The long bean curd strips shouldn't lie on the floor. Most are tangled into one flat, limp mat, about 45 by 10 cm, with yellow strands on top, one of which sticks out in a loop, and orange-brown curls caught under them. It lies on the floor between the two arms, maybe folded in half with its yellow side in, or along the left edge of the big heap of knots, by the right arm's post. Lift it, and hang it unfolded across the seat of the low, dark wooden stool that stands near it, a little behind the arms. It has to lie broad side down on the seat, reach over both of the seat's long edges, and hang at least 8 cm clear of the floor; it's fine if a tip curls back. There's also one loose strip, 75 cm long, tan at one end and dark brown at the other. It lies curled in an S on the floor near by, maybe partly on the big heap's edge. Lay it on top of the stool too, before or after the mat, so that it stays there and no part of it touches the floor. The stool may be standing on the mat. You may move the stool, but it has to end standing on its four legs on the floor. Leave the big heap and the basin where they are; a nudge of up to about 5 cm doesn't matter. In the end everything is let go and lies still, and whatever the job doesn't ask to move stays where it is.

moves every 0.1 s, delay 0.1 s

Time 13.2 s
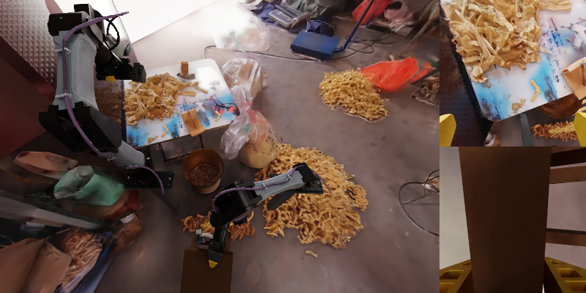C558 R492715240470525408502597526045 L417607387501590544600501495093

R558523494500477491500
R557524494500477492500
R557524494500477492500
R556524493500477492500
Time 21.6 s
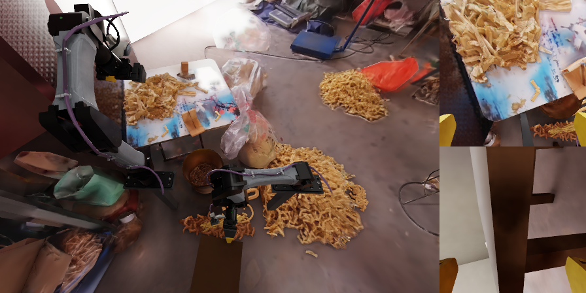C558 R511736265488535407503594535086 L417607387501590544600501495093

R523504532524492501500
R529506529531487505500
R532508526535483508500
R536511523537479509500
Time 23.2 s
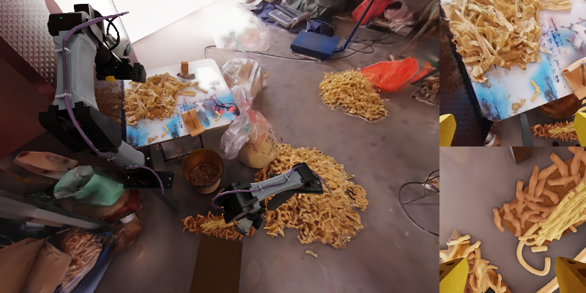C558 R540760286498597476414511549067 L417607387501590544600501495093

R516539514519459511500
R510545511517465508500
R508551509516471505500
R504552508514478502500
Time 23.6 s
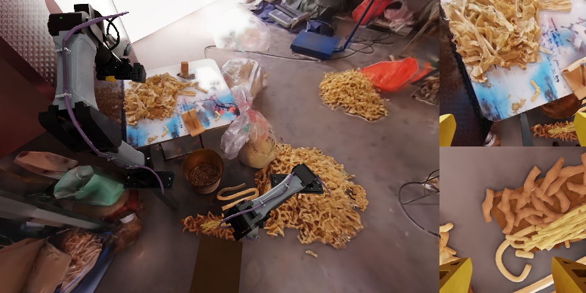C558 R543771286493599487402495518062 L417607387501590544600501495093

R506551509515482499500
R513533514513487496500
R518517518512492494500
R521505521511495493500
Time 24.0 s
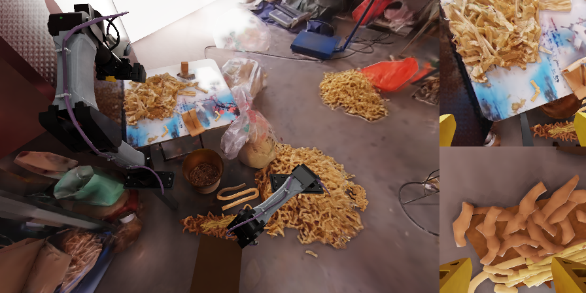C558 R539787283487599491401487499062 L417607387501590544600501495093

R518504518509496493500
R517503516508496494500
R516503514507496494500
R515503513506497495500
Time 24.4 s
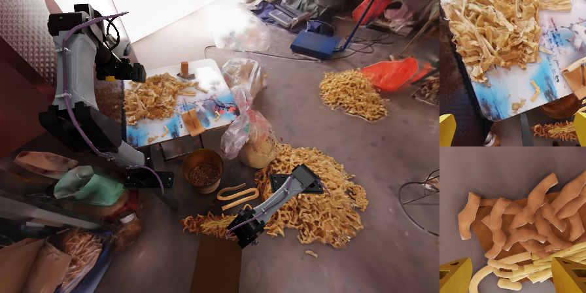C558 R541787284489599495401489497062 L417607387501590544600501495093

R512502510505498496500
R508501507503499497500
R503500503
hold
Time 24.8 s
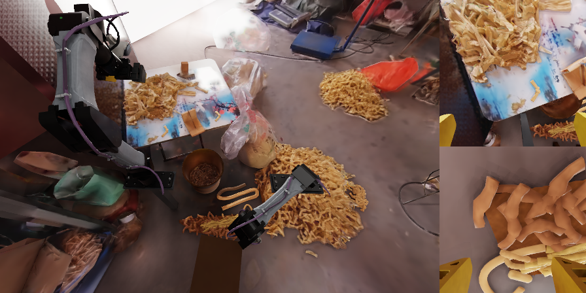C558 R545788287494600499400494494062 L417607387501590544600501495093

hold
R498500499
R498500499
R498500499
R498500499
R498500499
R499500498
hold
R503507497
R507514496
R508519498
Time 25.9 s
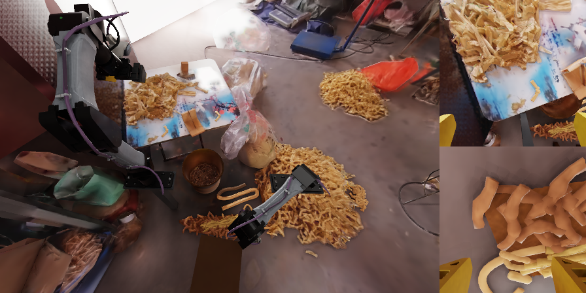C558 R544788287493600499400493493062 L417607387501590544600501495093

R510520501
R507516503500503499500
R504513501500503499500
R504508501500503499460
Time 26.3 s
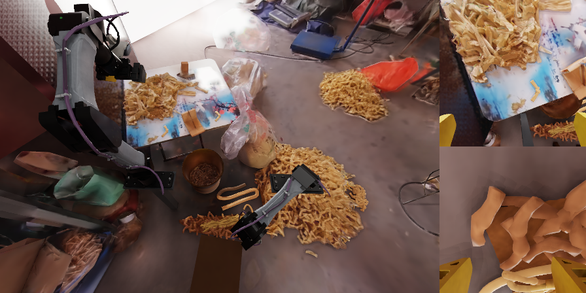C558 R545795286493600498401493492062 L417607387501590544600501495093

R503504501500503499460
R509502503500503497460
R502501500500503499476
R498500499500503501489
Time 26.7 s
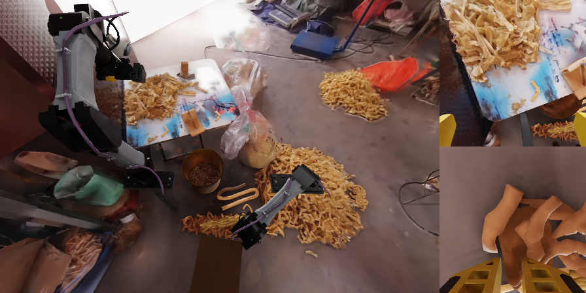C558 R547797287495600499400495492012 L417607387501590544600501495093

R498500499500503501489
R498500499500503501489
R498500499500503501490
R498500499500503501490
R498500499500503501490
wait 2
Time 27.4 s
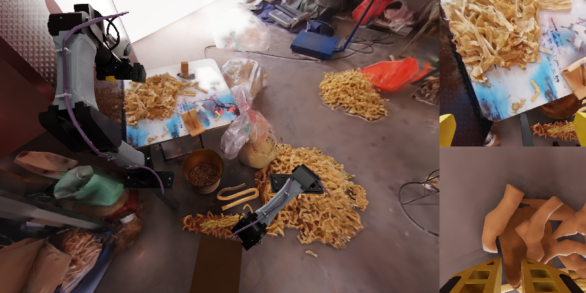C558 R547797286495600499400494492012 L417607387501590544600501495093

hold
R499484501
R499467503
R500444505
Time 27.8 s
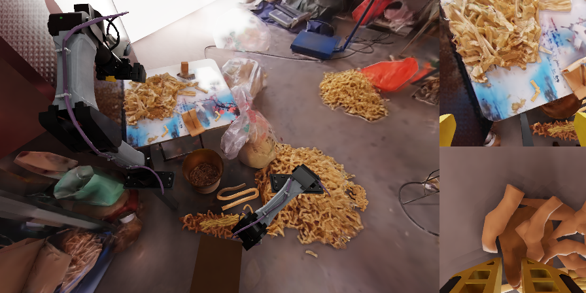C558 R547795286494600499400494494012 L417607387501590544600501495093

R499430505500499499490
R497421505500500498490
R498418508500500497491
R498415510500498496492
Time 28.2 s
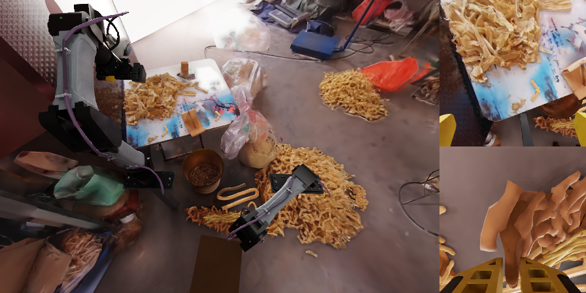C558 R546774287493600499400493498009 L417607387501590544600501495093

R498415510500496495492
R491417511501495494492
R487419511502494493492
R480424513502493492492
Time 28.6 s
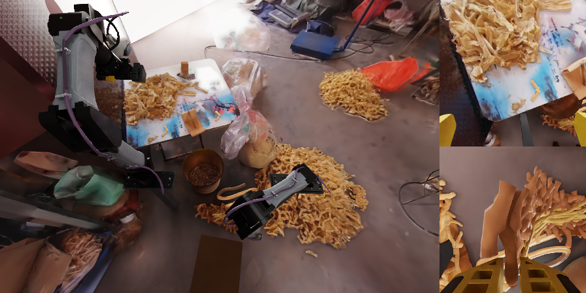C558 R538747289491600498401491505009 L417607387501590544600501495093

R478428515503492491492
R478432517503491489492
R480435516504491487492
R478437513503491487492
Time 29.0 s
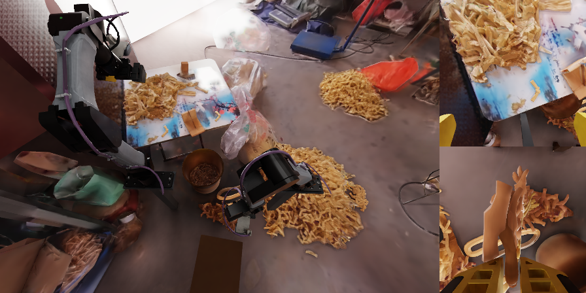C558 R524726291488599498401488509009 L417607387501590544600501495093

R476436511502491488492
R473437509502491489492
R470436508501492490492
R466437506500492491492
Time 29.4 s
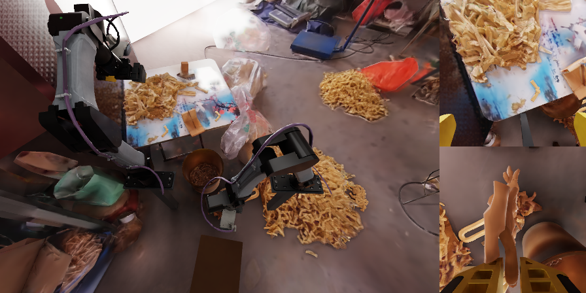C558 R507705294492600500401492512009 L417607387501590544600501495093

R464436505500492492492
R462437503499492494492
R462441502499492494492
R464451499499493493492
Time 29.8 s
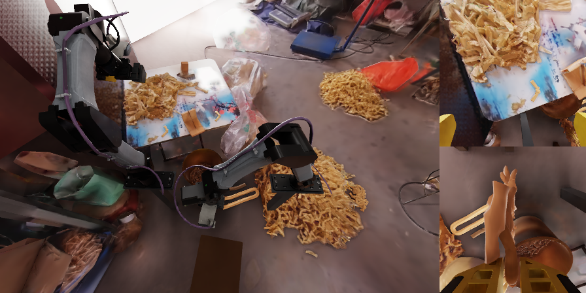C558 R488686294491600501401491514009 L417607387501590544600501495093

R466460498499493493492
R467466494499493494492
R466467491499494496492
R466468479497494500492
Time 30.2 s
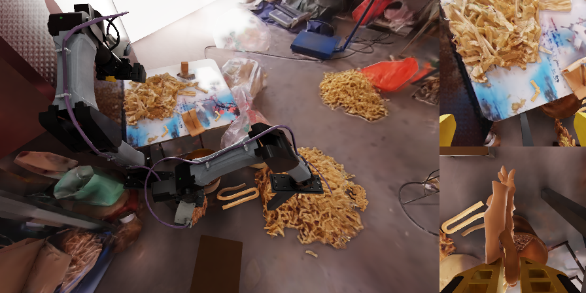C558 R471674292491600501402491515009 L417607387501590544600501495093

R469470468495495502492
R482477454493496504492
R491482440492495506492
R499487429490495508492
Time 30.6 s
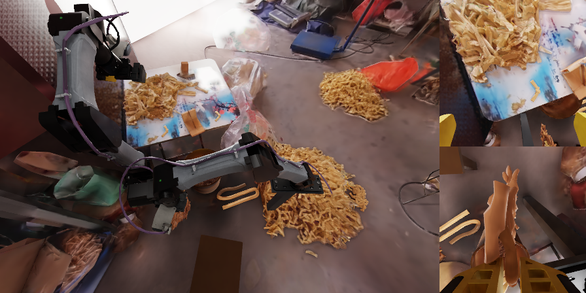C558 R458667285485599499403485518009 L417607387501590544600501495093

R496488425489495511492
R490487426487497514492
R485487428487498516492
R483487428486498517492
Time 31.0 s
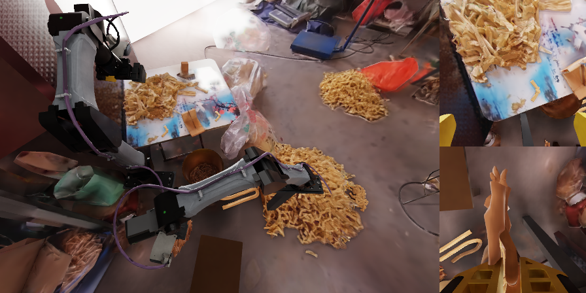C558 R460666264478597493404480518009 L417607387501590544600501495093

R482488427486498517492
R482488447489497515492
R481486467492497512492
R480480483493497511492
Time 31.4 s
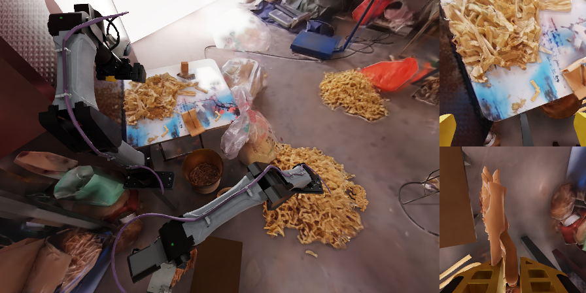C558 R460668246472595486405475521009 L417607387501590544600501495093

R479477490494496511492
R480477492495496510492
R481478492495495510492
R483479493496495509492
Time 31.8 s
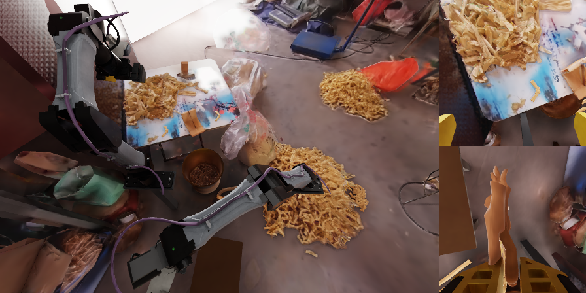C558 R459667244469594484406473522009 L417607387501590544600501495093

R488485494497495507492
R494489495498496505492
R497492497499497503492
R499493498
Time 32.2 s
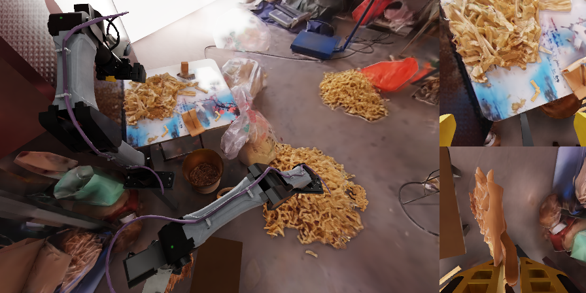C558 R455665243464591481407468520009 L417607387501590544600501495093

R500494499
R500494499
R500494499
R500495499
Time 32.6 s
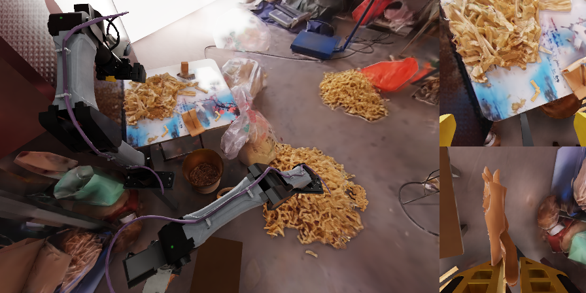C558 R455664243464591481407467519009 L417607387501590544600501495093

R500495499
R500495499
R501495499
R500495499
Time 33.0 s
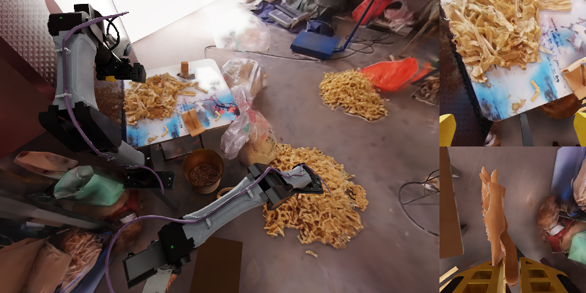C558 R455664243464591481407467519009 L417607387501590544600501495093

R500495499
R500495500
R501496500
R501497500
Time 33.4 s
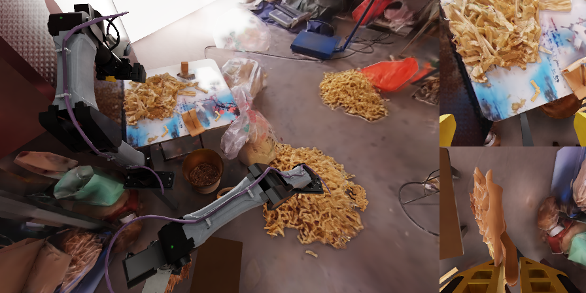C558 R455664243464591480407467519009 L417607387501590544600501495093

R501497501
R501497501
R501497501
R501498501
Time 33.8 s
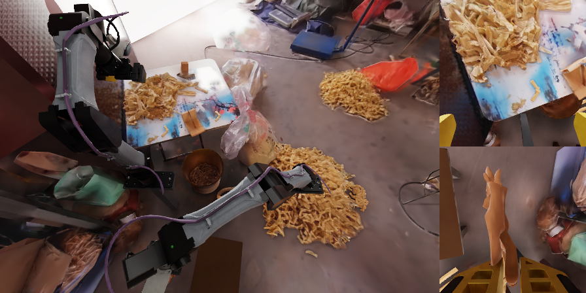C558 R455664243463591480408467519009 L417607387501590544600501495093

hold
R501503501
R501504501
R501504501
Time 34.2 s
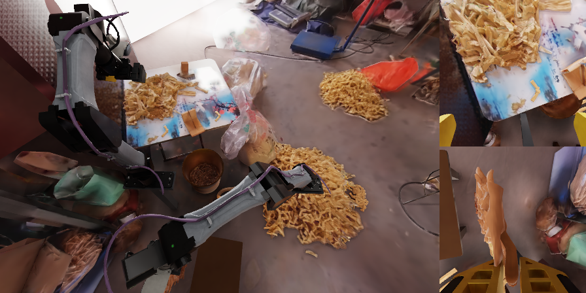C558 R455662243463591480408466519009 L417607387501590544600501495093

R501504501
R501504501
R501504501
R501504501
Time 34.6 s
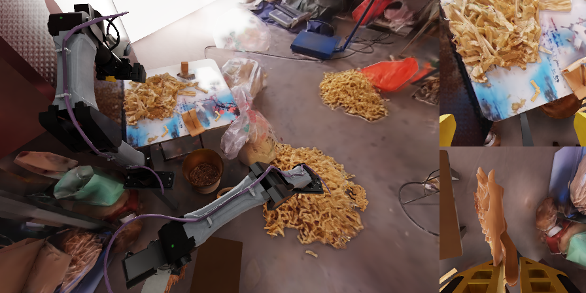C558 R455662243463591480408466519009 L417607387501590544600501495093

R501504501
R501504501
R501504501
R501503501
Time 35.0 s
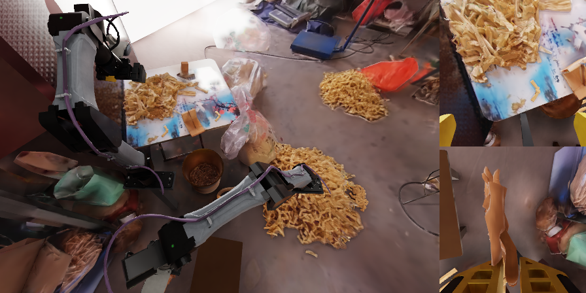C558 R455662243463591480408466519009 L417607387501590544600501495093

R501503501
R501503501
R501503501
R501503501
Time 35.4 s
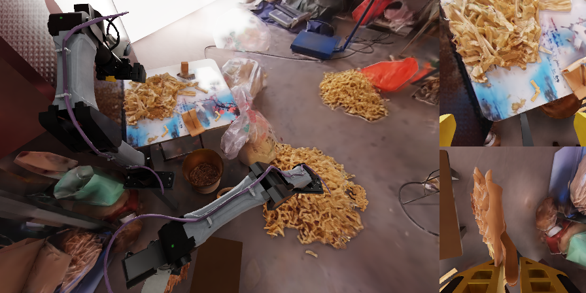C558 R455662243463591480408466519009 L417607387501590544600501495093

R501503500
R501503501
R501503501
R501503501
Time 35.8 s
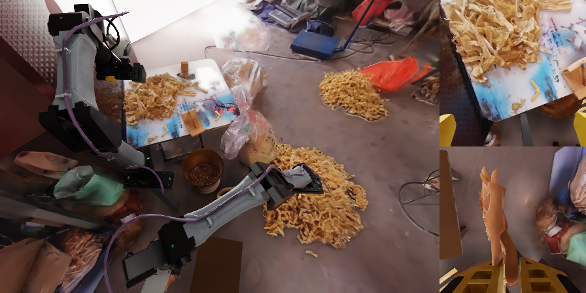C558 R455662243463591480408466519009 L417607387501590544600501495093

R501503500
R501503500
R501503501
R501503500
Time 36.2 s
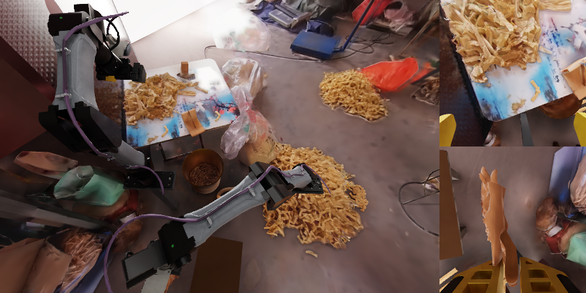C558 R455662243463591480408467519009 L417607387501590544600501495093

R501502500
hold
hold
hold
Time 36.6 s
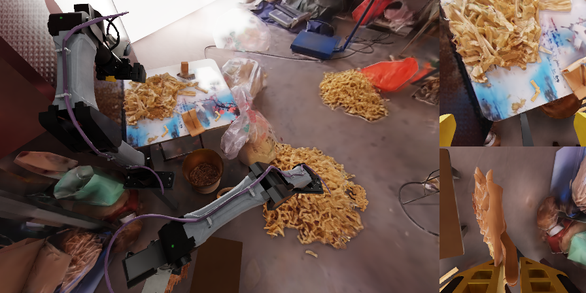C558 R455663243463591480408467519009 L417607387501590544600501495093

hold
hold
hold
hold
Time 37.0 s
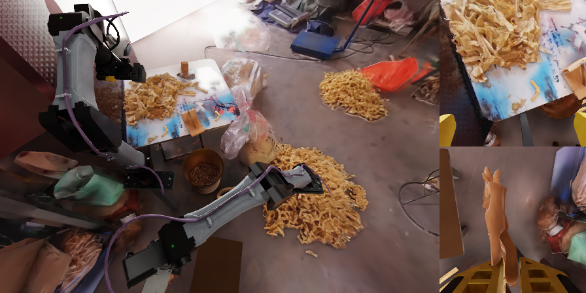C558 R455663243463591480408467519009 L417607387501590544600501495093

hold
hold
hold
hold
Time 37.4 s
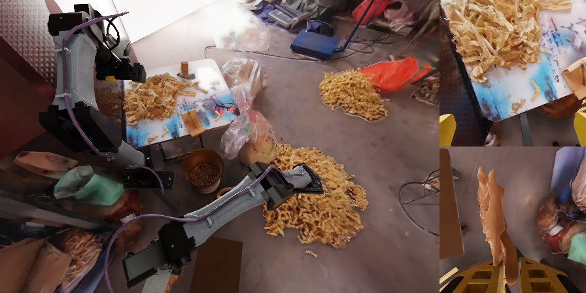C558 R455663243463591480408467519009 L417607387501590544600501495093

hold
hold
hold
hold
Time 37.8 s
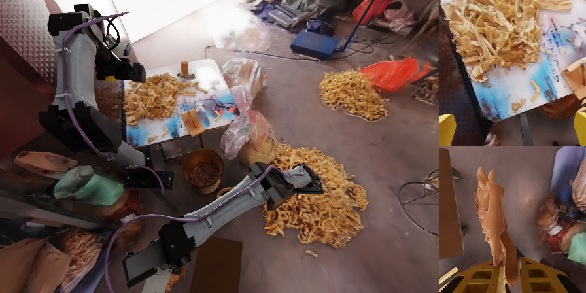C558 R455663243463591480408467519009 L417607387501590544600501495093

hold
hold
hold
hold
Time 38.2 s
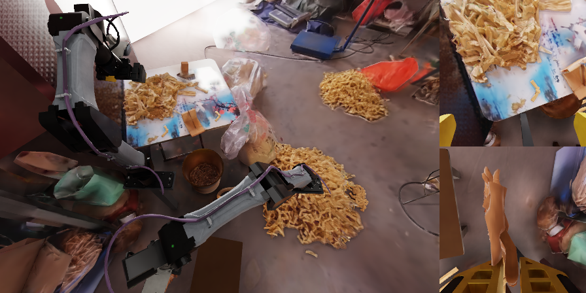C558 R455663243463591480408467519009 L417607387501590544600501495093

hold
hold
hold
hold
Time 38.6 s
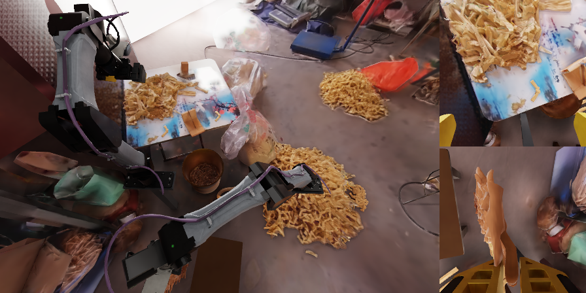C558 R455663243463591480408467519009 L417607387501590544600501495093

hold
hold
hold
hold
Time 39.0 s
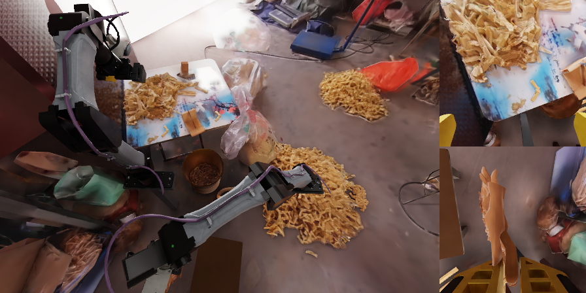C558 R455663243463591480408467519009 L417607387501590544600501495093

hold
hold
hold
hold
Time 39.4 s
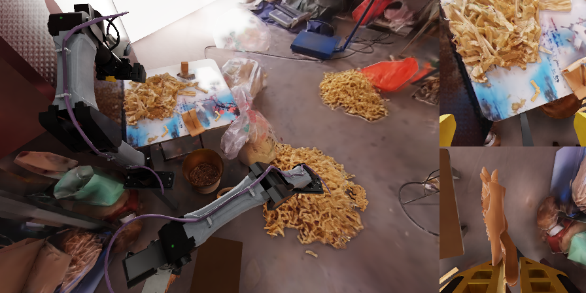C558 R455663243463591480408467519009 L417607387501590544600501495093

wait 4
R522500497504500492492
R545499494509500484492
R566502493513500478492
R583509490515499475492
R595521493515500474492
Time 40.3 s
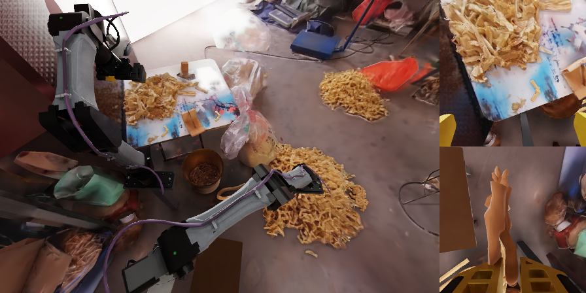C558 R464660240471594484405474519009 L417607387501590544600501495093

R599524499515501475492
R598525505513502480492
R593516505510502485492
R584515503506503491492
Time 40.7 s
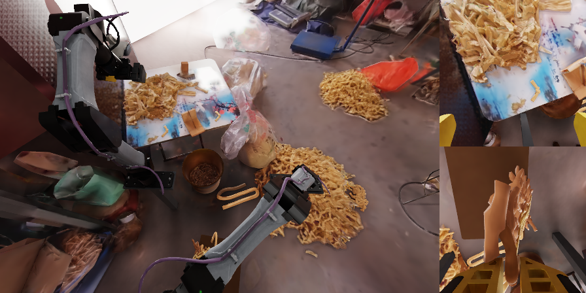C558 R487671235491599495401492514009 L417607387501590544600501495093

R578521500503504494492
R574535501503504495492
R571545501503504496492
R563553501503504497492
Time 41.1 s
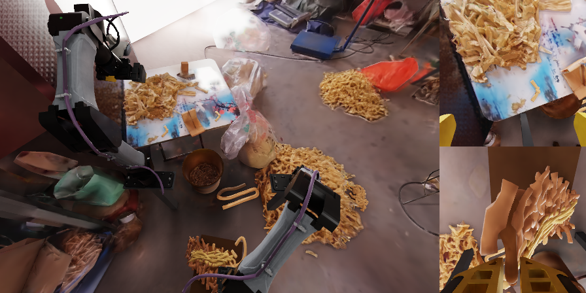C558 R513682232496600498401496513009 L417607387501590544600501495093

R558557502502504497492
R551562503502504497492
R547572504503504497492
R543582506504503496492
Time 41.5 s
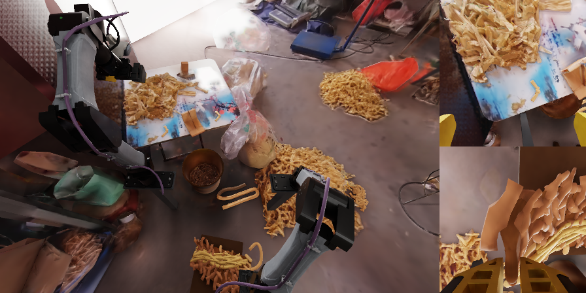C558 R528698228495600496401495515009 L417607387501590544600501495093

R541587509505502495492
R533582512505502495492
R526576515505502495492
R519568517505502495492
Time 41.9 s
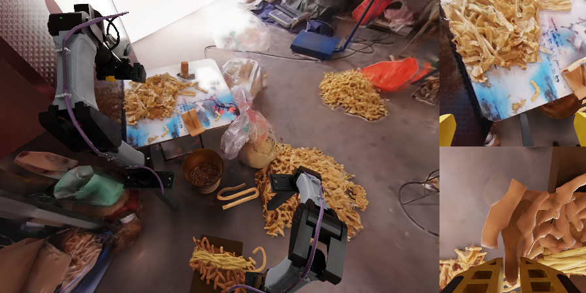C558 R535719226494600496401495515009 L417607387501590544600501495093

R515562519506503494492
R512545522506504495492
R512530524507503495492
R516519525507501493492
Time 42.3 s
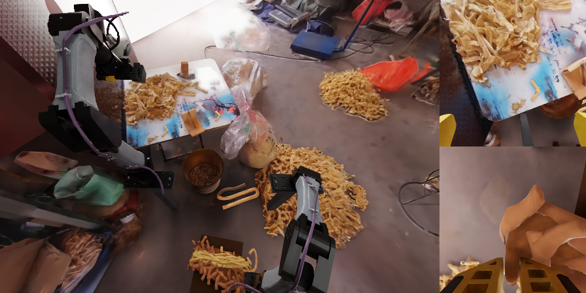C558 R536735224493600495401494515009 L417607387501590544600501495093

R517517526508501493492
R517517525508500493492
R518517525508500493492
R517516525507500493492
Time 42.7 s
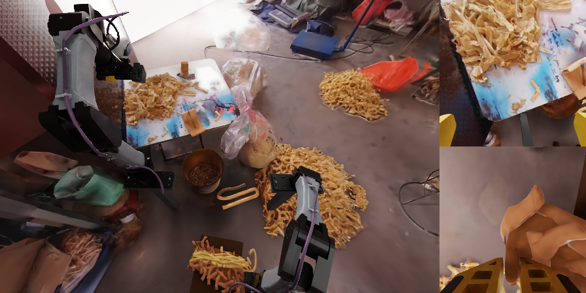C558 R535736224493600494401494516009 L417607387501590544600501495093

R516515524507500493492
R516515524507500493492
R517514524507500493492
R517514523507500493492
